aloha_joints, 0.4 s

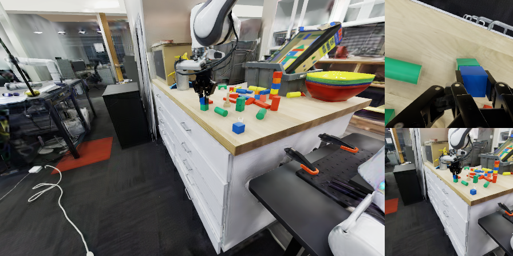R joints 12 22 11 -115 -6 136 97, 562 226 49, 0 0 -100, 95 32 0, 30. Camera -9 534 249, 81 -34 -47, -41 -91 -6
[0.204, 0.376, 0.188, -2.001, -0.113, 2.378, 1.688, 0.34]

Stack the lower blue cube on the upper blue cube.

[0.204, 0.345, 0.193, -2.017, -0.104, 2.363, 1.689, 0.22]
